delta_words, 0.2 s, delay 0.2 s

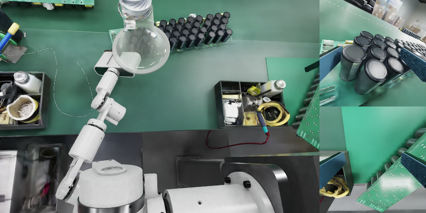R 770 646 362, 0 100 2, 100 -1 3, 94. L -13 739 475, 30 27 91, 90 -41 -18, 94. Camera 809, 14 96 26, 99 -15 0

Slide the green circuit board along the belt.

R left 2 down 1 near 2 tipaway 0 L left 6 near 7 tipaway 1 cw 5 tipleft 2
